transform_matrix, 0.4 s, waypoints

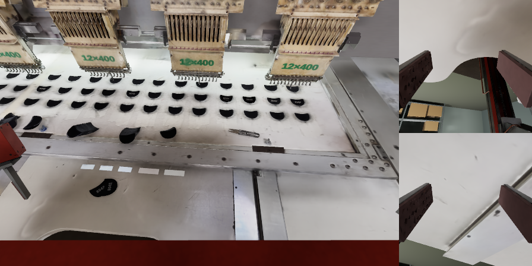R 258 -498 84, -24 -6 -97, 43 -90 -5, 68. L 271 461 80, -46 -22 -86, 44 -90 0, 67. Base. Head 0 52. Camera 113 1 534, 62 0 -78, 0 -100 0
right matrix: 0.870 0.432 -0.238 0.258 0.430 -0.901 -0.065 -0.498 -0.243 -0.046 -0.969 0.084; gripper: 0.068
left matrix: 0.771 0.445 -0.455 0.271 0.385 -0.896 -0.223 0.461 -0.507 -0.003 -0.862 0.080; gripper: 0.067
base: 0.000 0.000 0.000
head: 0.000 0.901

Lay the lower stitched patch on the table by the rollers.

right matrix: 0.869 0.433 -0.238 0.258 0.430 -0.900 -0.064 -0.498 -0.242 -0.047 -0.969 0.084; gripper: 0.067
left matrix: 0.772 0.444 -0.455 0.271 0.383 -0.896 -0.224 0.461 -0.507 -0.001 -0.862 0.080
base: 0.019 -0.003 0.005
